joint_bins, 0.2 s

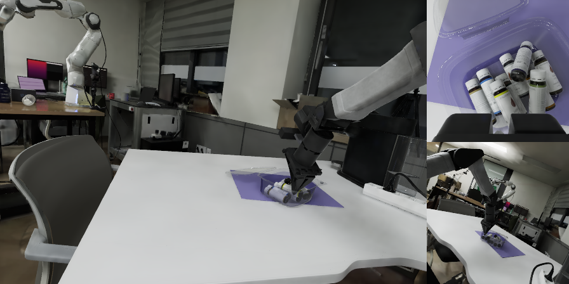R joints -3 134 102 -27 0 -1, 530 -27 51, 51 -2 -86, -4 -100 0, 0. Camera -1 392 294, 94 -28 -20, -26 -96 12

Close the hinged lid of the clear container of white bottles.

125 114 108 135 126 126 0
